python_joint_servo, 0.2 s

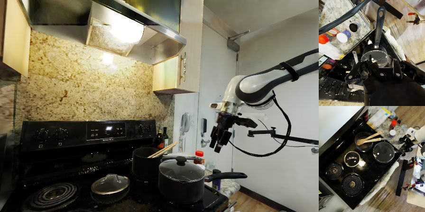R joints -7 -37 -19 -154 3 132 -46, 385 -140 200, 29 12 -95, -39 92 -1, 61. Camera 351 498 373, 46 -89 1, -89 -45 5
arm.servo_j([-0.126, -0.644, -0.325, -2.685, 0.060, 2.300, -0.805])
arm.gripper.move(0.061)

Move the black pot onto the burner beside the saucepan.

finish()
